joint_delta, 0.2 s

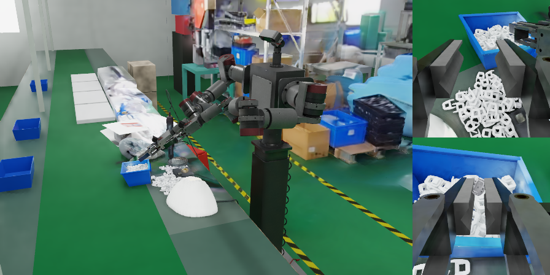R joints 162 -104 -120 -35 -16 71 60, 644 -108 108, 79 -14 -60, -18 -98 -1, 9. L joints -8 68 17 -105 -36 61 -97, 542 57 234, 68 -39 -62, -46 -89 5, 31. Camera 944 1674 869, -32 -88 -34, -94 35 0

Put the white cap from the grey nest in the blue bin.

R503503499529505476505491 L500500500500500500500499
